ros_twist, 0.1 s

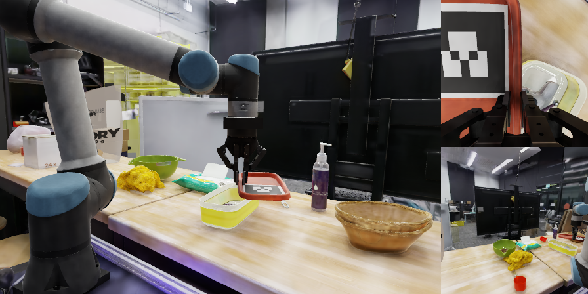R 300 -292 133, 0 1 -100, -40 92 1, 10. Camera -390 -574 308, 89 44 -13, 45 -90 2

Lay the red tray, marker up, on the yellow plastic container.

twist: {linear: {x: 0.127, y: 0.180, z: -0.014}, angular: {x: 0.00, y: 0.01, z: -0.71}}
gripper: {position: 0.000}
